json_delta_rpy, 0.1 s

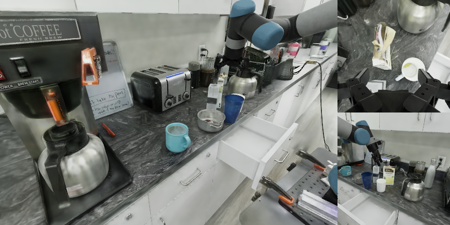R 558 -6 202, 30 -32 -90, -77 -63 -3, 85. Camera 47 639 425, 75 -44 -49, -52 -85 -2

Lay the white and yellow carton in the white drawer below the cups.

{"arm": {"position": {"x": 0.7, "y": 0.5, "z": 0.4}, "rotation": {"roll": -0.1, "pitch": 0.0, "yaw": -0.2}}}
